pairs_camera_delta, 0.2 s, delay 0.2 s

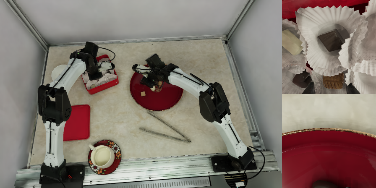R 15 -80 1021, -49 11 87, 44 -82 35, 35. L -244 -113 1020, 6 17 98, 30 94 -18, 39. Camera 927, 0 -40 -92

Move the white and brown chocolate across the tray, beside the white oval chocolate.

R: position x=+5 y=-32 z=-66 rotation rx=+0.1 ry=+1.1 rz=+3.5 grip=+18 | L: position x=-1 y=-33 z=-76 rotation rx=+3.3 ry=+0.4 rz=-0.4 grip=-1
